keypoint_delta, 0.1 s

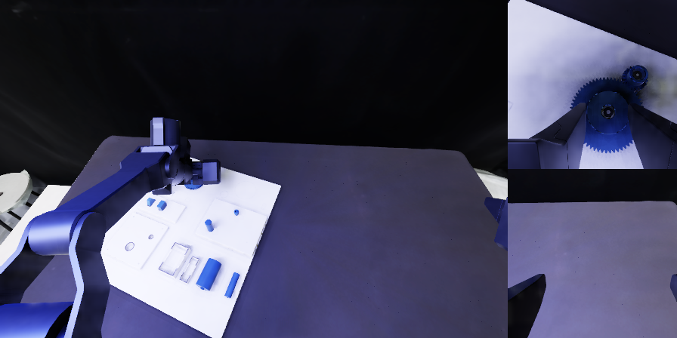R 360 270 147, 8 64 76, 99 0 -10, 86. L -185 496 380, -2 82 57, 100 0 4, 29. Camera 543, -1 78 63, 100 2 0

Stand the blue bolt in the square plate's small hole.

R500500500500500500500500500 L508498494498501499507501501
